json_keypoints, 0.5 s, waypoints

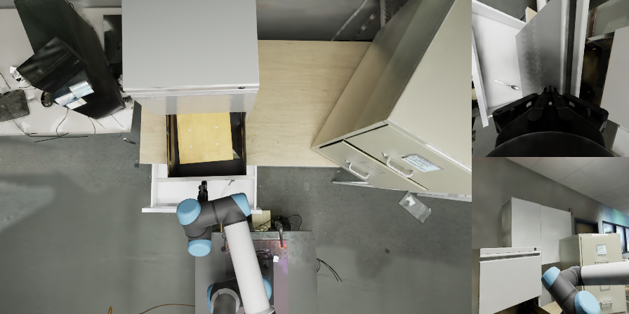R 433 213 297, 67 2 -74, 74 2 67, 1. Camera 473 91 1502, 6 0 -100, -1 -100 0
{"arm": {"points": [352.5, 210.5, 385.8, 425.1, 213.1, 289.8, 440.9, 213.4, 304.1]}}

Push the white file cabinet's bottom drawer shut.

{"arm": {"points": [468.7, 214.9, 379.6, 550.1, 217.3, 290.9, 563.9, 217.6, 305.9]}}
